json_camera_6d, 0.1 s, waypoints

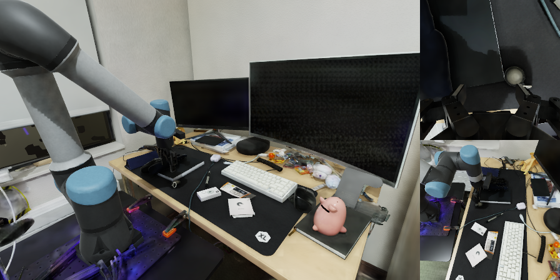R -191 120 950, 4 91 41, 64 29 -72, 70. Camera 506, -6 -94 -34
{"arm": {"position": [-0.191, 0.120, 0.950], "rotation": [0.771, -0.288, 0.568, 0.635, 0.289, -0.716], "gripper": 0.070}}

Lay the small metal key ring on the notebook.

{"arm": {"position": [-0.166, 0.152, 0.899], "rotation": [0.778, -0.258, 0.573, 0.626, 0.230, -0.746], "gripper": 0.070}}
